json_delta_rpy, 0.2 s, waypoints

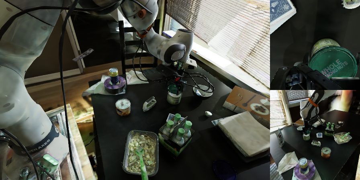R 668 26 100, -1 0 -100, -4 100 0, 84. Camera 156 -401 641, 39 66 -65, 86 -52 -1

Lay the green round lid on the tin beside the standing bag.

{"arm": {"position": {"x": 1.4, "y": 0.8, "z": -2.7}, "rotation": {"roll": 0.1, "pitch": -0.2, "yaw": -0.2}, "grip": 0.65}}
